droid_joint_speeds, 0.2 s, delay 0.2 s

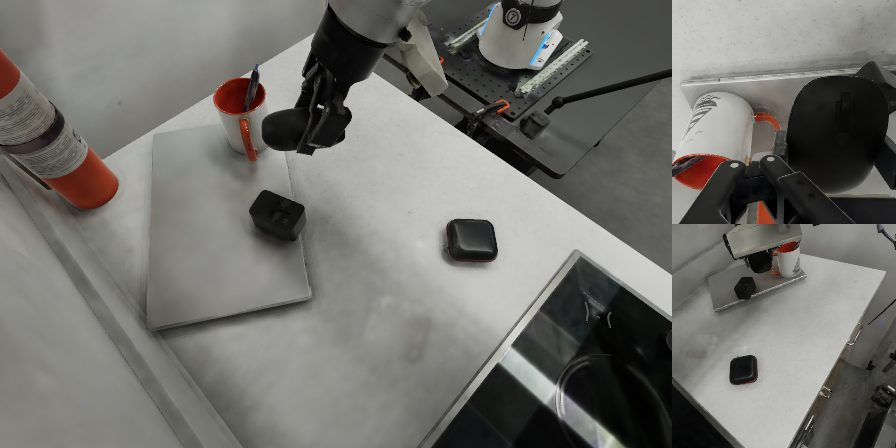R joints -24 14 30 -118 -41 144 70, 661 26 152, 37 -23 -90, 57 82 2, 62. Camera 861 312 530, -32 -35 -88, -74 67 0

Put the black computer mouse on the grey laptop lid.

[0.39, 0.88, -0.16, 1.21, -0.03, -0.26, -0.33, 0.53]
